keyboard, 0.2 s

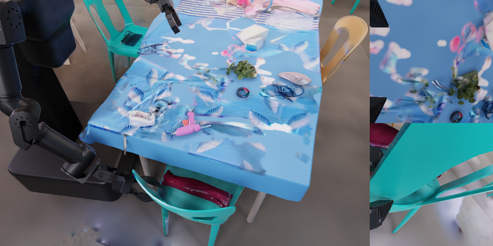R -143 1035 488, 85 53 -5, -38 54 -75, 47. L -38 675 1148, 43 87 -24, -5 -24 -97, 108. Camera 817, -2 76 64, 100 2 0

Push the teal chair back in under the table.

R> d2 w5 x6
